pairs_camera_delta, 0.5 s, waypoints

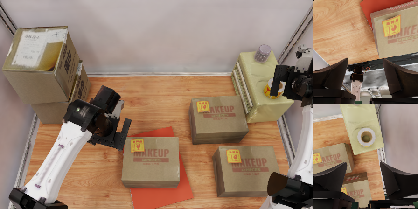R 444 -50 836, 15 -25 96, 98 13 -11, 86. L -165 133 832, 6 31 95, 97 21 -13, 87. Camera 1027, -1 -49 -87

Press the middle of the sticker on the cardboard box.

R: position x=+0 y=+0 z=+0 grip=+1 | L: position x=+1 y=+1 z=+1 rotation rx=-0.5 ry=+0.0 rz=-0.2 grip=+1
